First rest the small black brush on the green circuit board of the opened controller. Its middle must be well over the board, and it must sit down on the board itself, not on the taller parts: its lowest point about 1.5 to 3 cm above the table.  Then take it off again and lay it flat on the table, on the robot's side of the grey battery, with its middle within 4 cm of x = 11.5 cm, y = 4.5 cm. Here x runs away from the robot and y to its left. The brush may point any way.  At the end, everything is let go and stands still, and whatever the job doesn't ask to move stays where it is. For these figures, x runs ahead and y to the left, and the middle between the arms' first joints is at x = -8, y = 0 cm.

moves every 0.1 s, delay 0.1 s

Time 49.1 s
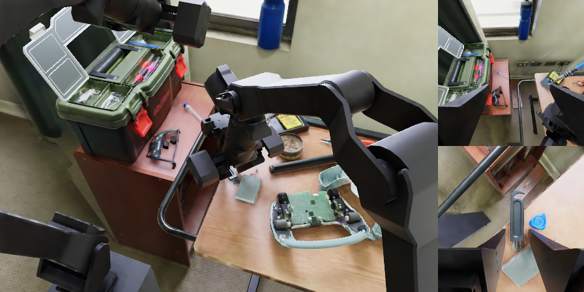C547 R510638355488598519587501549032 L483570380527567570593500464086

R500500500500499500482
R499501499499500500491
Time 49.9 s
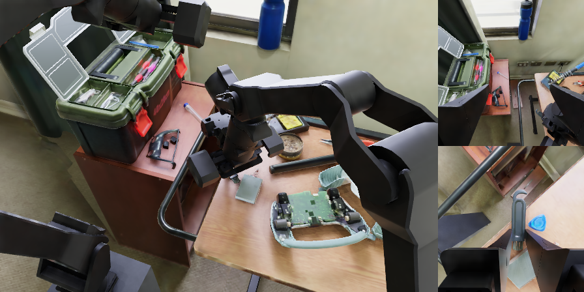C547 R510638355488597519587501549016 L483570380527567570593500464086

R507473496502503501500
R512462492503505501500
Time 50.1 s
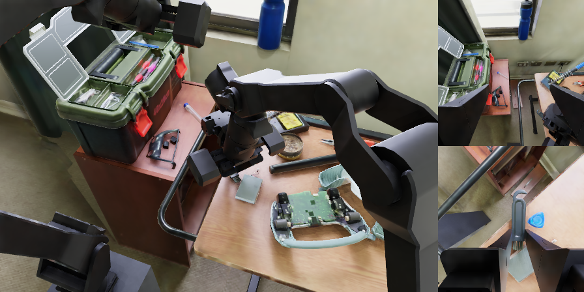C547 R511635354488598519587501549016 L483570380527567570593500464086

R526463482505510501500
R536467474506513502500
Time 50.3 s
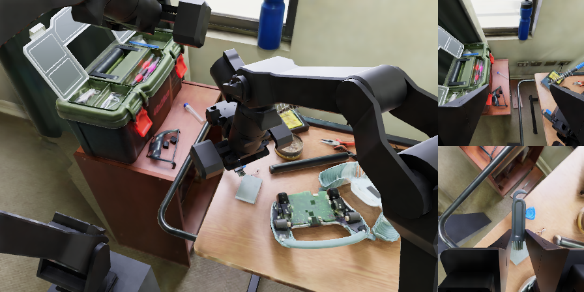C547 R512630353488597521588501547016 L483570380527567570593500464086

R544480469506515502500
R546487468506515502500
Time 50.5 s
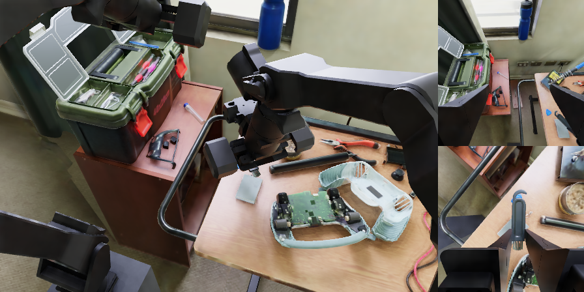C547 R521622346489596527593500536016 L483570380527567570593500464086

R547499466507515502500
R546505467507515502500
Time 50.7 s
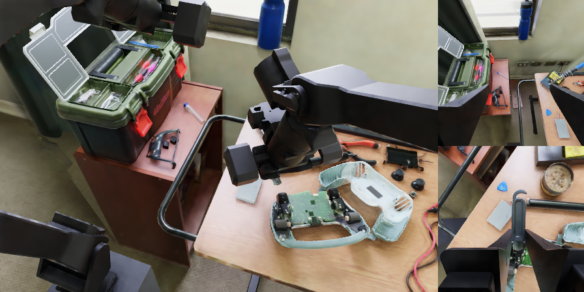C547 R531620340491595531596500527016 L483570380527567570593500464086

R538513473506512501500
R529517480504508501500
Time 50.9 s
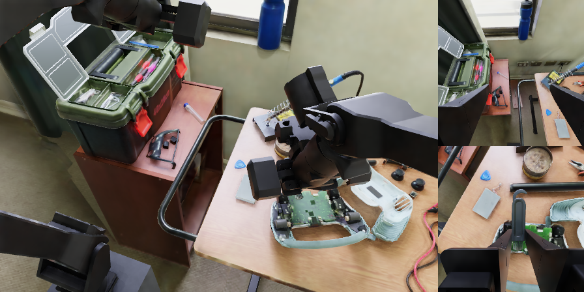C547 R539621333494593536599500517016 L483570380527567570593500464086

R516517488502504501500
R508515495
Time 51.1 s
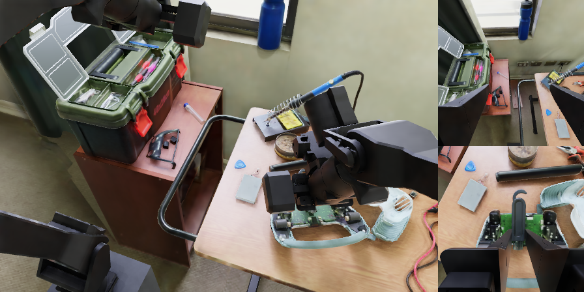C547 R545625330495592538599500512016 L483570380527567570593500464086

R502507499
hold
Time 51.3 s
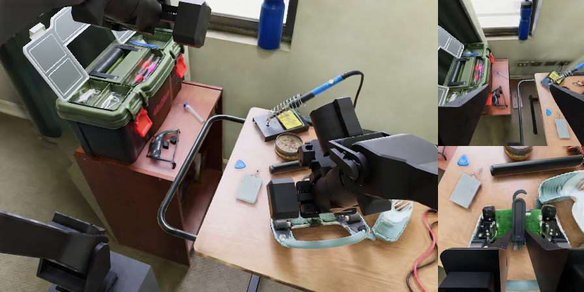C547 R546628329495592539599500511016 L483570380527567570593500464086

hold
hold
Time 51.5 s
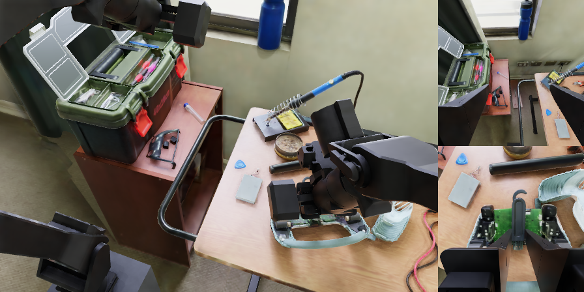C547 R546628329495592539599500511016 L483570380527567570593500464086

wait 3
R500502499
R501503499
R501504499500499500500
R501503499
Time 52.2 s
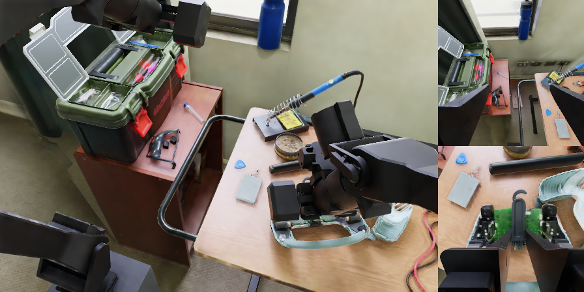C547 R546629328495592539599501511016 L483570380527567570593500464086

R501504499
R500505499500499499500
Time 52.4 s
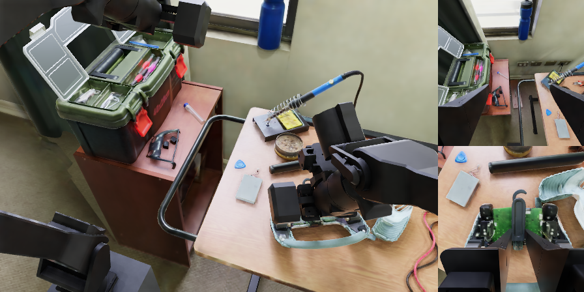C547 R546629328495592539599501512016 L483570380527567570593500464086

R500504499
R501504499
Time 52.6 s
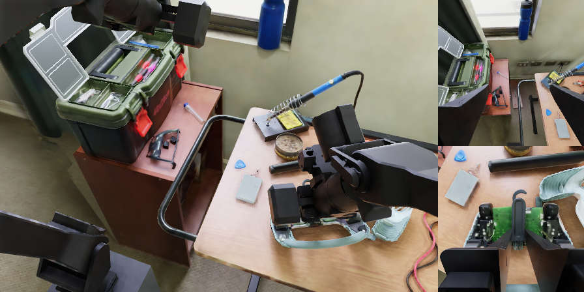C547 R546630328495592539599500512016 L483570380527567570593500464086

R501504499
R500505499
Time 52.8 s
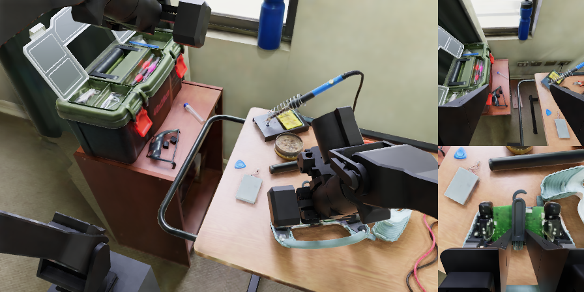C547 R546630328495592539599500513016 L483570380527567570593500464086

R500504500
R500504500
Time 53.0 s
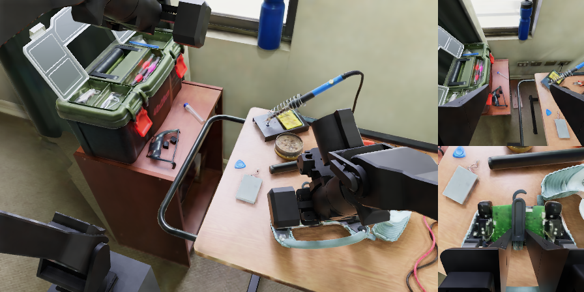C547 R546631328495592540599500513016 L483570380527567570593500464086

R500500500
hold
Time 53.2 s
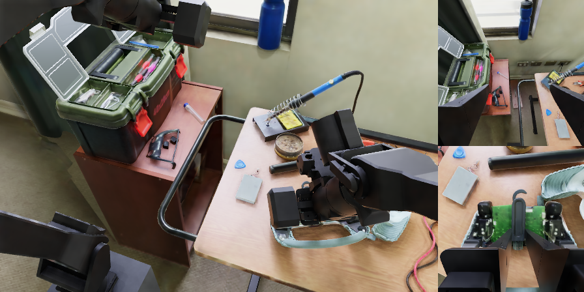C547 R546631328495592540599500513016 L483570380527567570593500464086

hold
hold
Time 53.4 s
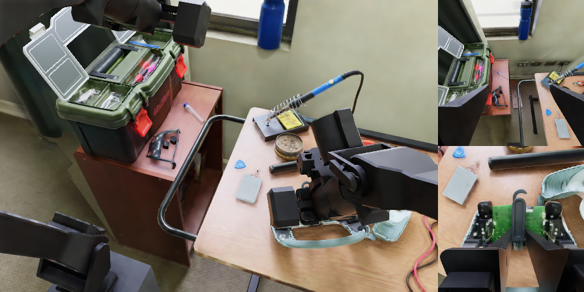C547 R546631328495592540599500513016 L483570380527567570593500464086

hold
R500500500501500500514
R500500500501500500512
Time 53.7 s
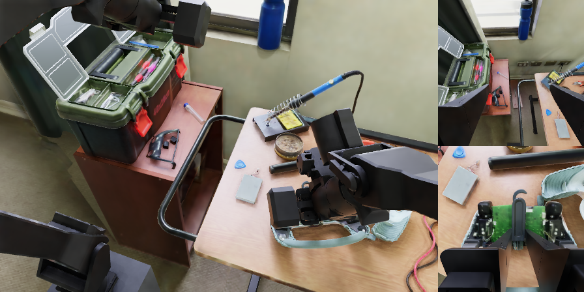C547 R546631328495592540599500513017 L483570380527567570593500464086

R500496499502500501514
R500492500504500501500
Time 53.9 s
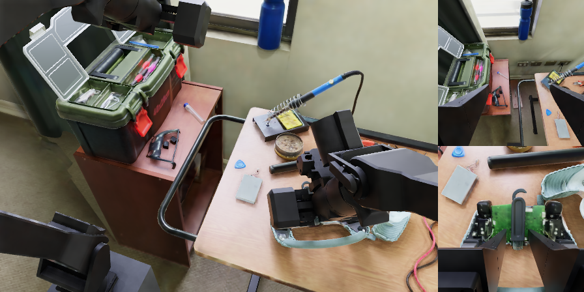C547 R546631328495591540599500513030 L483570380527567570593500464086

R500487509
R499482518
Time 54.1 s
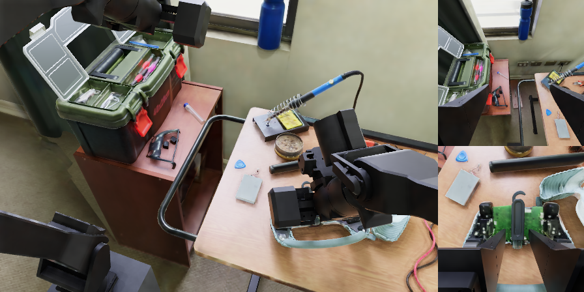C547 R546629328494591542599500513032 L483570380527567570593500464086

R500482514
R500488504
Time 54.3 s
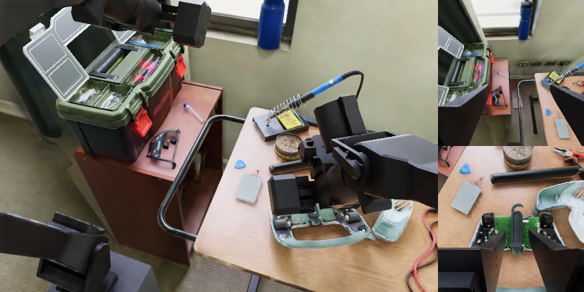C547 R546626332494590543599500513032 L483570380527567570593500464086

R500495499
R500497500
